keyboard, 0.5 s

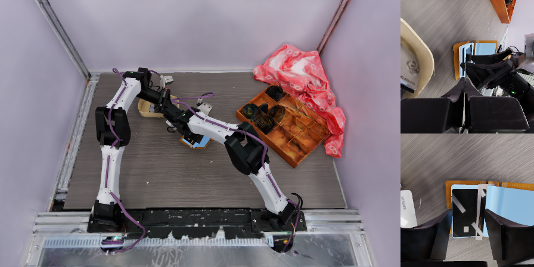R -43 935 527, 22 82 53, 85 10 -52, 58. L -126 883 596, 86 50 -11, 46 -84 -29, 1. Camera 966, -1 87 49, 100 2 0

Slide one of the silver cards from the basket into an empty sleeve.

R> r3 w1 i1 j2 x2 L> x1
